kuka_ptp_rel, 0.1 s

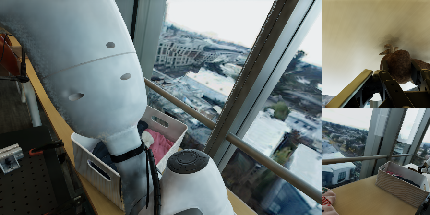R joints -20 50 -22 -103 -16 185 42, 599 -482 84, 34 -48 -81, 81 59 -1, 36. Camera 304 -414 552, 61 63 -49, 78 -58 22

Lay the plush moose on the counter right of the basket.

PTP_REL {A1 0.09, A2 0.05, A3 -0.02, A4 -0.18, A5 0.10, A6 0.13, A7 0.03}
GRIP(5.6)
